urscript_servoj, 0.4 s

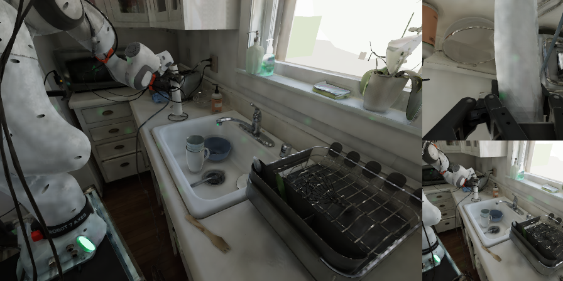R joints -128 -19 163 -120 26 194 -13, 657 380 217, 75 33 -56, -41 91 0, 44. Camera 65 -525 501, 58 61 -54, 72 -69 0
servoj([-2.2396, -0.3347, 2.8390, -2.0914, 0.4454, 3.3908, -0.2274])
rq_move(126)

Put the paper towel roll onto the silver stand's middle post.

servoj([-2.3033, -0.3697, 2.8875, -2.0892, 0.3676, 3.4359, -0.1535])
rq_move(129)
